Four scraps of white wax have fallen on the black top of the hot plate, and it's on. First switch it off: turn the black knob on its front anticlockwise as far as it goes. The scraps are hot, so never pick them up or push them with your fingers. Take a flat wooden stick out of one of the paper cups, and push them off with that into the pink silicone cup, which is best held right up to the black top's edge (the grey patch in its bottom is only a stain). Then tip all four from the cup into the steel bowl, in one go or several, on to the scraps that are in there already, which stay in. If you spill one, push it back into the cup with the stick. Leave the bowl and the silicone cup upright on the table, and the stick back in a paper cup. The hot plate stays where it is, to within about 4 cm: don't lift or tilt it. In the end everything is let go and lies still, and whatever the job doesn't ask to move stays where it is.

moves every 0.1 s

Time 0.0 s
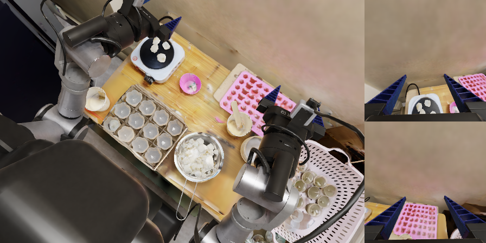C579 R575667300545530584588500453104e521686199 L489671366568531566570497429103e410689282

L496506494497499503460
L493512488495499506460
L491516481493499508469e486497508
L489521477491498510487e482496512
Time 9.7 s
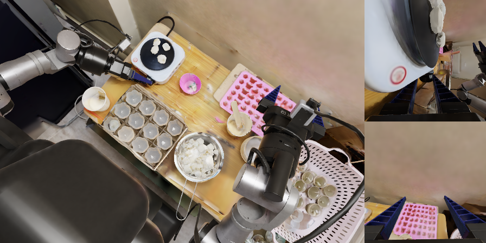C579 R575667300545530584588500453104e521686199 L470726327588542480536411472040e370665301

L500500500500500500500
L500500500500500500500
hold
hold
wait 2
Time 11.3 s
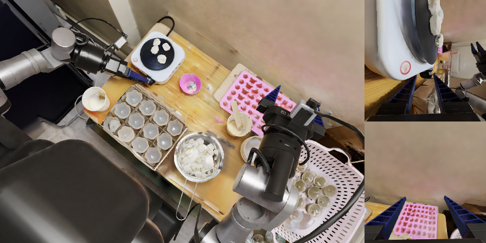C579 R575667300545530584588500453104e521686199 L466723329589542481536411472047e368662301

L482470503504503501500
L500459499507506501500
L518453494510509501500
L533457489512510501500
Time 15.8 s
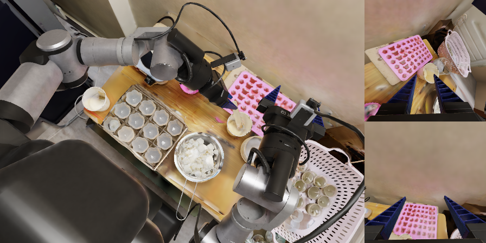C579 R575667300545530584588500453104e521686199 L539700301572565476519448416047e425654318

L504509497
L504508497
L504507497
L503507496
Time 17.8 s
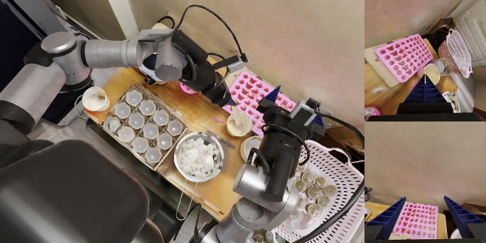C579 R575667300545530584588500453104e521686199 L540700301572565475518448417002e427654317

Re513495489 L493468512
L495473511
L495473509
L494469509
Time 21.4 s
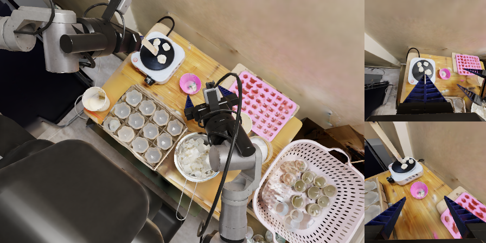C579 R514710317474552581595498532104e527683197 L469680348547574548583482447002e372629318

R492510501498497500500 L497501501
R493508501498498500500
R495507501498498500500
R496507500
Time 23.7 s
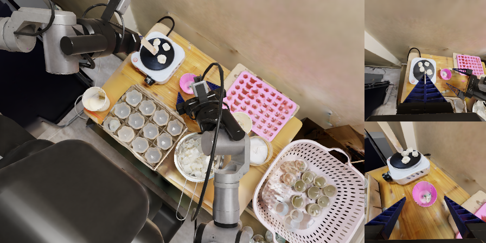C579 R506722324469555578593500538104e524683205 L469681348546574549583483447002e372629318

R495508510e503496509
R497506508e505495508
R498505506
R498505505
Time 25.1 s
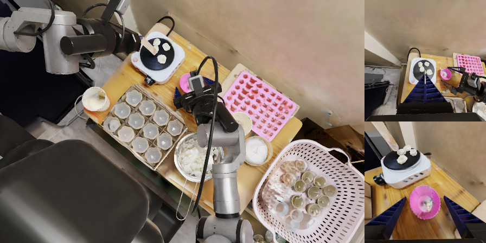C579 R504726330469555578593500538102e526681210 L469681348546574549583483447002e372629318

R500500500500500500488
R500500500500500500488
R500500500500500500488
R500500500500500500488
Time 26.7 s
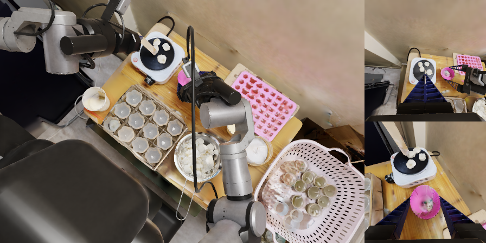C579 R502718331464568563585496553074e532671223 L469681348546574549583483447002e372629318

R489493509493490494500
R493496508495494496500
R493500505496495497500e500484517
R494499504497496497500e501485514
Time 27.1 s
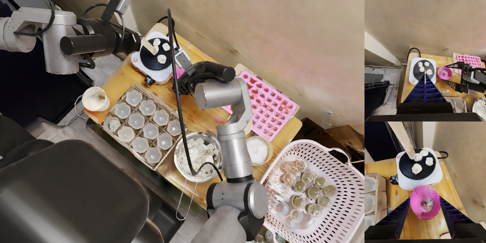C579 R497716334461575553577495564074e531663233 L469681348546574549583483447002e372629318

R497499504498497497500
R495500504
R494502504
R495502503
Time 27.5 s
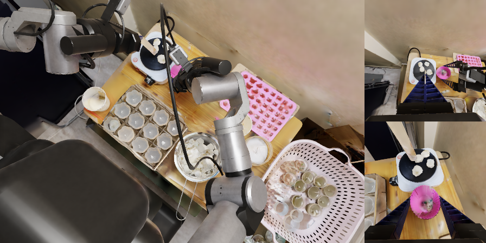C579 R496716336462577550575495565074e529660237 L469681348546574549583483447002e372629318

R498501502
Re503496501
Re503496501
hold
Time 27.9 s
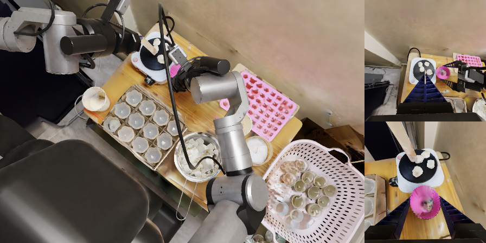C579 R495716336462577551575494566074e530659237 L469681348546574549583483447002e372630318

hold
hold
hold
R496501501500501500500 L503499495502496504499
R493502503500502500500 L505497490504491509499
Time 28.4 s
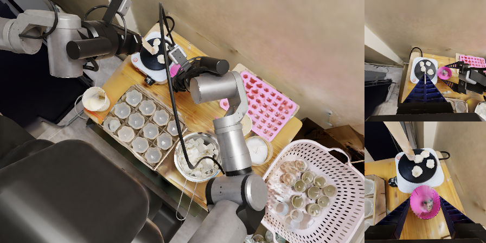C579 R495717336462578551576495564074e529660237 L469681347540575553587488452002e377632320

R493501502 L511503488505491509499
R497500501 L513510492506492508499
L508512495502496505499
Re505493501 L505509498e507492503
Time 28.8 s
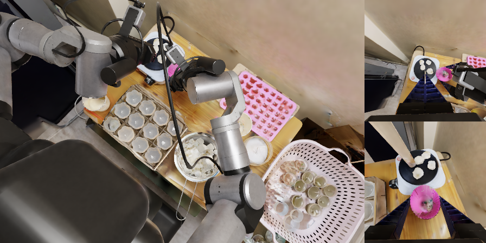C579 R493717337462577551577495564074e529660238 L473684344528575560591498459002e394639325

Re506493501 L506505498e507488504
L510502495
L512501493499500497499
L511501494497500494499
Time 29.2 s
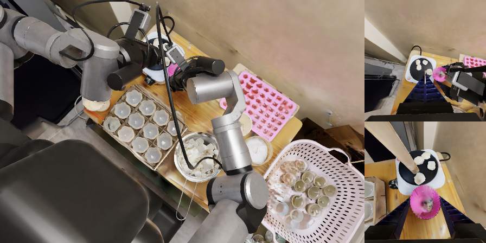C579 R494717337463577551576494564074e530658238 L477685342530575559591495459002e397637326

L509502493496500493499e494492501
L509501493497500492499e494491501
L506501494497500493499
Re505493501 L504502494496500492499
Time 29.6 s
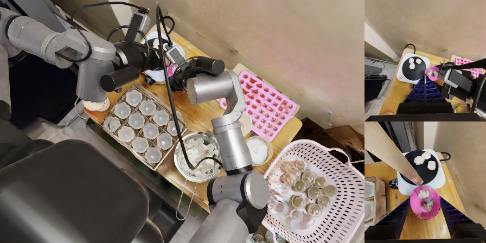C579 R494717337463577551576494564074e530658238 L480685339538574556590484460002e394635325

Re505493501 L503502495496500491499
L503502495496500491499
L501493503500507497499
L499483510503515503499
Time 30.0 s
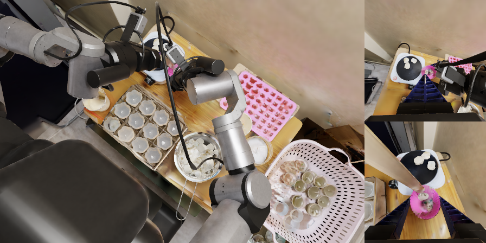C579 R494717337463577551577494564074e531657238 L482685337548572550586474456002e387634324

L497486519504515503499
L496492524504513502499
L493498524504513504499
L494497524504513503499
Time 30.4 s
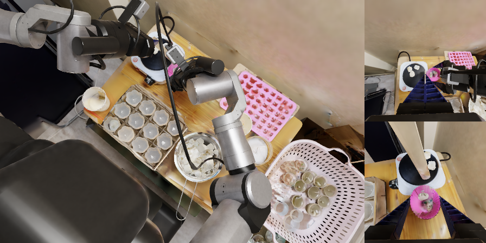C579 R493717337463577551576494564074e531657238 L481681345555572542574482435002e378625321

L494497524503513503499
Re503494501 L494497524504513503499
Re504494501 L494497525504513503499
L493499523503513504499
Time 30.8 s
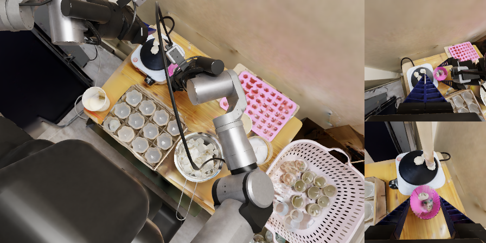C579 R494717337463577551576494564074e532655238 L479680354560573532555490417002e374620319

L494497524504512503499
L495496524504512503499
L497504515503512503499
L501512506503511502499
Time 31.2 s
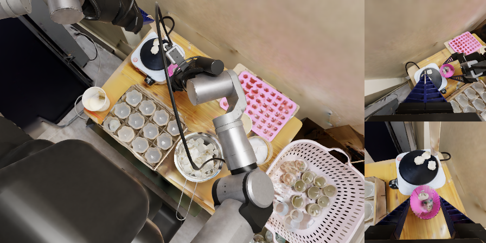C579 R493717337463577551576494564074e532655238 L477680361562574525540497408002e375620320

L501513500501506501499
L500511499
L502505493
R501500501 L503503486
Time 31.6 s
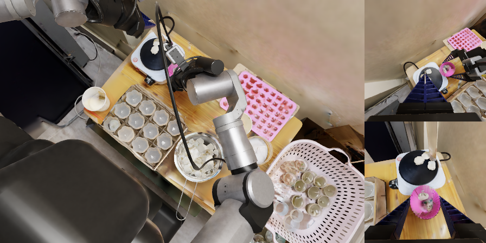C579 R494717337463577551576494564074e532655238 L478684359563575522535498407002e375623320

R502500502 L504501484
R502500502501500499500 L503501487e499505500
R500499502 L503501490e500505500
Re502495502 L503500493
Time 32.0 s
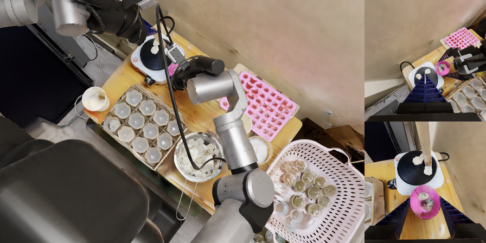C579 R494717337463577552577494564074e532655239 L480685354563575522535498406002e375623320

Re502495502 L501500495
R501500501 L501500494
L502500493
R501501500 L502501493
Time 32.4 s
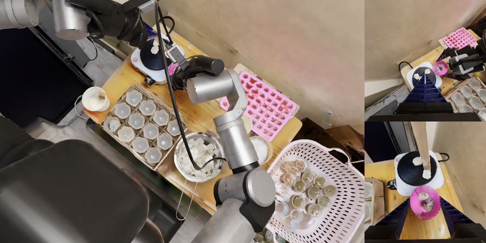C579 R494717338463577552577493564074e533654239 L480684351563575522535498406002e375623320

R501501500 L502501493
L501500496
hold
hold
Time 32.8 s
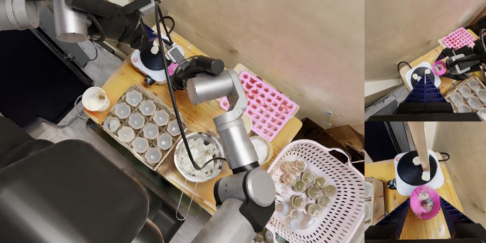C579 R494717338463577552576493564074e533654239 L481684350563575522535498406002e375623320

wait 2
R501499501 L500500499
R502499502501500499500 L501500498
L502501495497499499499
L502501493494499498499
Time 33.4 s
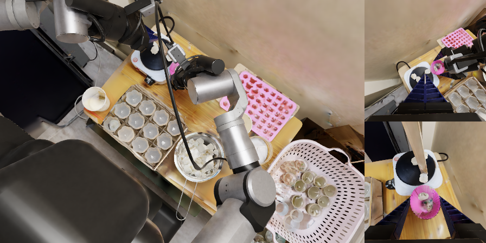C579 R495717338464577552577492564074e533653239 L482685348563575520535495407002e375624320

L502501493492500497499
L502501495492500497499
L504502496488499495499
L507503496484499493499
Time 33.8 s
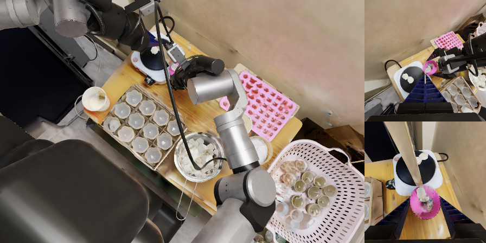C579 R495717338464577553576492564074e533653239 L483686344568573507534477409002e375625320

L501494504491499496499
L494484509
L489485510503493501499
L485492511505487503499
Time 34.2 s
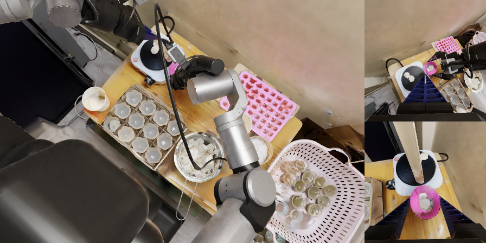C579 R495717338464577553576492564074e533653239 L481682347569572509539474412002e373623319

L484496506506488505499
L484496506506488505499
L485496506506487504499
Re502495501 L485497506506487504499
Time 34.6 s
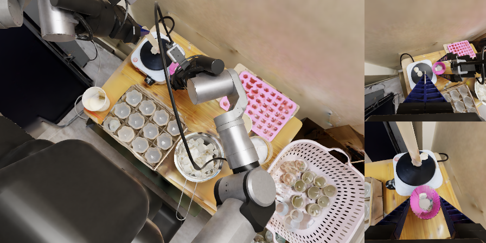C579 R495717338464577553577492564074e533653239 L473680352558575531560485422002e370617317

Re502495501 L492499502503494503499
L494499502503495502499
L492498506504491502499
L492498504503493503499
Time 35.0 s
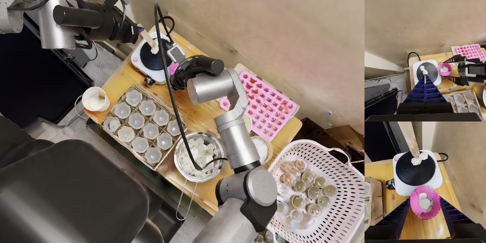C579 R495717338464577553577492564074e533653239 L470679354551576541569492428002e370616317

L496499501502496502499
L497499502502496501499
L495500503502495501499
L495499504503494502499
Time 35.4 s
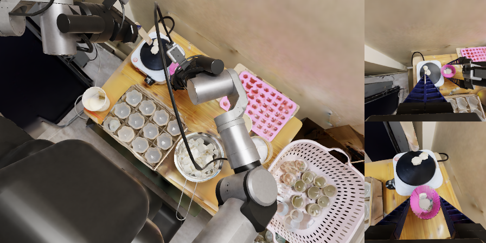C579 R495717338464577552576492564074e533652239 L467679355546575547575496434002e371616318

L495499503503494502499
L497499502502496501499
hold
hold
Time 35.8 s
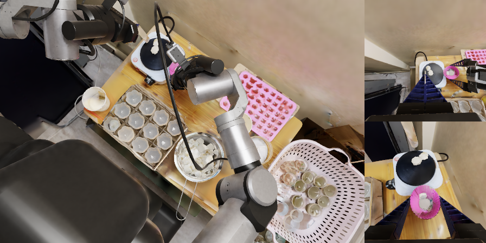C579 R495717338464577553576492564074e533652239 L466679356542575551578498437002e373617319

hold
hold
R500497497502499503500
R501495494504499506500
R504492490507499511500
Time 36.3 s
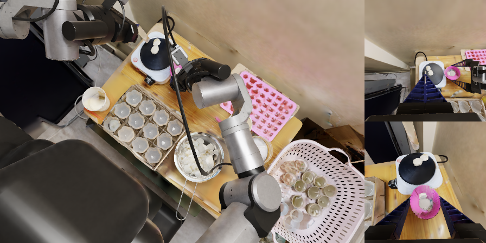C579 R495715337458572555576494565074e537654235 L466679356542575551578498437002e373617319

R503487487509499514500
R505486478507500512500
R503485471506499509500
R502487476504499505500
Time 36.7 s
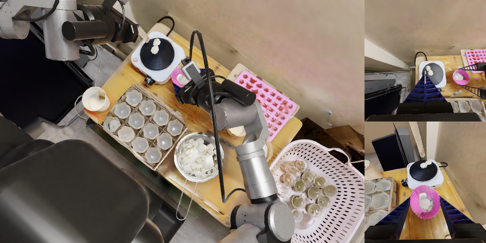C579 R497709327448559561576500565074e544659220 L466679356542575551578498437002e373617319

R501489475
R501487470
R503488467
R502488467
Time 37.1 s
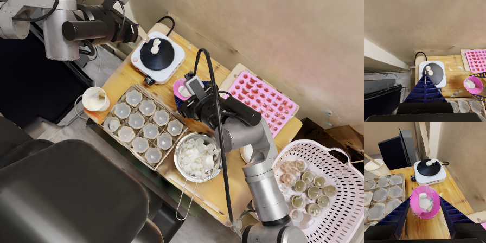C579 R498704315447558562576500565074e550658208 L466679356542575551578498437002e373617319

R501488467e508500469
R502489467500499501500e507499470
R503492467499500502500
R504494466498501501500
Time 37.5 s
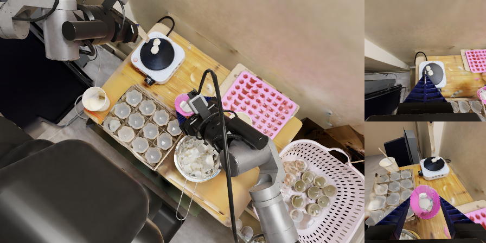C579 R500700301446558561576502565074e554656195 L466679356542575551578498437002e373617319

R502494466498501501500
R503495466498501502500
R504498465497502503500
R504499466497503503500
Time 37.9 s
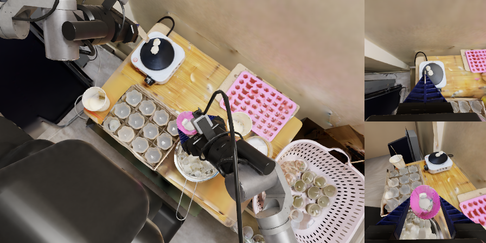C579 R502699286446559560578507563074e556651182 L466679356542575551578498437002e373617319

R503499468497503503500
R503500472497502502500
R503501476497502501500
R502500481498502501500e496494481
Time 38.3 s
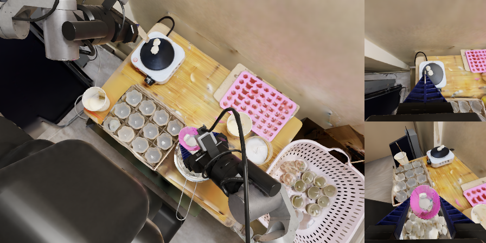C579 R503699275446560560580512559074e556646171 L466679356542575551578498437002e373617319

R501500485499501502500e496497485
R501500488499500501500
R502500491499501501500
R501500492
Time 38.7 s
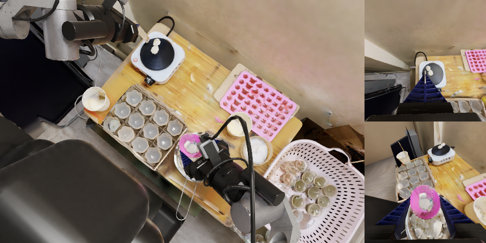C579 R504699271446560559580515558074e555644167 L466679356542575551578498437002e373617319

R502501492499501500500
R501500493
R501499493499500501500
R501500494
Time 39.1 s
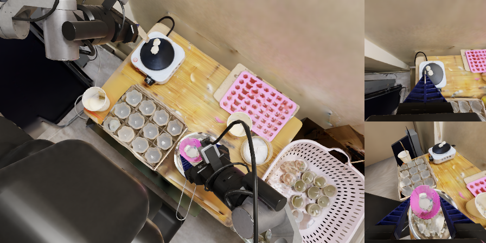C579 R504699267445560559580517557074e554642164 L466679356542575551578498437002e373617319

R502501497
hold
hold
hold
R501500500489513511500
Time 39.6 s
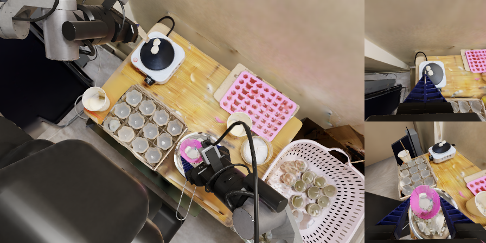C579 R504699267446560559582522553074e554641164 L466679356542575551578498437002e373617319

R500500500478525523500
R501500500476527526500
R501501500476527527500
R501502500475527527500
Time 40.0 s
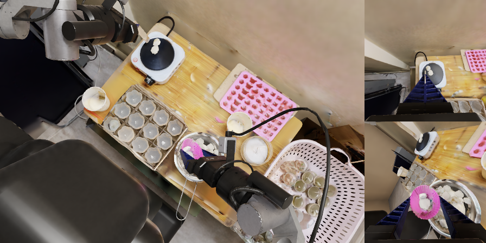C579 R504699267446560559575566502074e555641165 L466679356542575551578498437002e373617319

R501502500475527527500
R501501500476527526500e498504499
R502501500475528526500e498504498
R501501500475528527500
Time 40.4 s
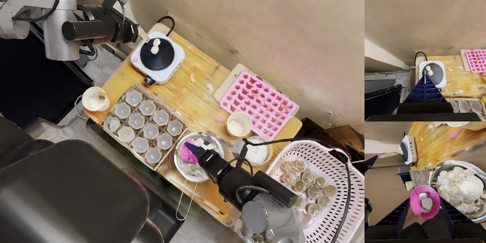C579 R504699267446560559533579449074e555641164 L466679356542575551578498437002e373617319

R501501501476527527500
R501502499477526525500
R501502499478525524500
R500501499481521521500
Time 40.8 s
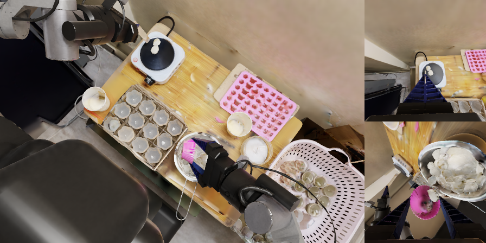C579 R504699267446560559479559422074e555639164 L466679356542575551578498437002e373617319

R500502499483518518500
R500501499487513513500
R499501499491510510500
R499500500495505505500
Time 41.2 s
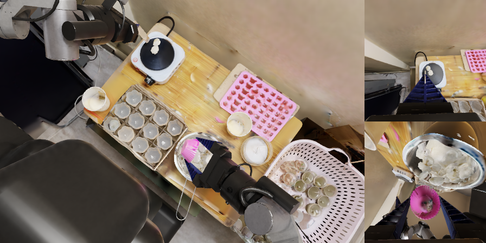C579 R505699267446560559456539420074e555638163 L466679356542575551578498437002e373617319

hold
Re498504499
Re498504498
hold
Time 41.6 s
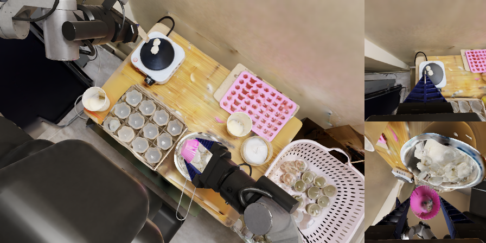C579 R505699267446561558455538419074e555638163 L466679356542575551578498437002e373617319

hold
hold
R500493500505495496500
R500486500509491491500
R500490500518481480500
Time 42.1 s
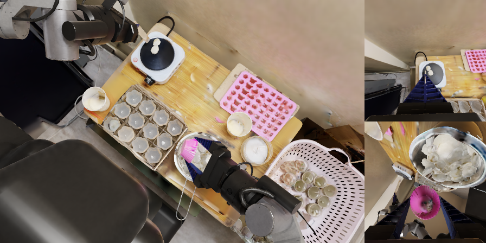C579 R504696267446560559470552420074e555638163 L466679356542575551578498437002e373617319

R500498499526471471500
R500500500527469470500
R501500501527470470500
R501499502528470470500
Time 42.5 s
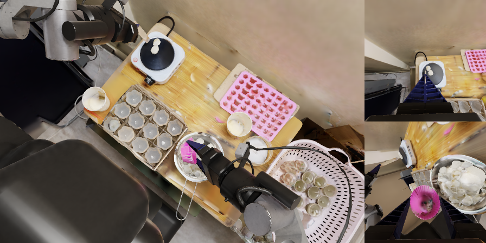C579 R504696267446560559535580450074e554641164 L466679356542575551578498437002e373617319

R500499501528469470500e496513500
R500499500527469470500e495513500
R500499500527470470500
R498501515519479479500
